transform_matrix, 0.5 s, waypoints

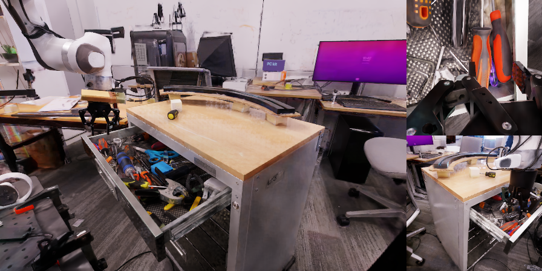R 415 295 -39, -15 4 -99, -95 26 15, 45. Camera 177 -492 263, 66 64 -40, 69 -72 0
matrix: -0.258 -0.954 -0.149 0.415 -0.966 0.255 0.038 0.295 0.002 0.154 -0.988 -0.039; gripper: 0.045

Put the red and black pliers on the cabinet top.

matrix: -0.284 -0.925 -0.253 0.436 -0.959 0.275 0.072 0.306 0.003 0.263 -0.965 -0.066; gripper: 0.044
